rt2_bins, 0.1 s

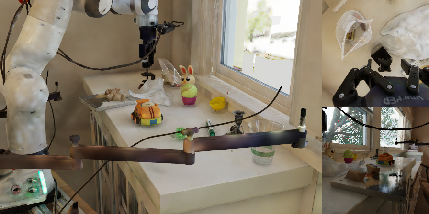R 624 265 113, 0 -1 -100, -81 -58 1, 75. Camera -326 -1121 515, 56 76 -33, 81 -59 0

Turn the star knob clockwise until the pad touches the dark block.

0 128 128 128 128 128 128 35
